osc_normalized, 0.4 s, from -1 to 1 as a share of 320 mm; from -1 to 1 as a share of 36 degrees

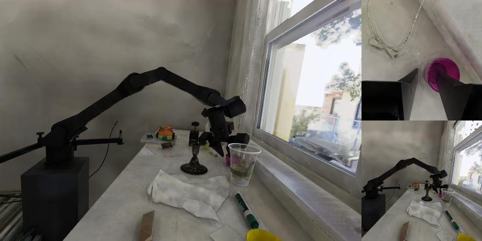R 579 -25 33, 44 15 -89, 59 -79 16, 28. Camera 217 -619 248, 27 95 -14, 96 -26 8

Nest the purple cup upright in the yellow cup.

[0.000, -0.001, -0.001, -0.010, 0.004, 0.005, 0.69]
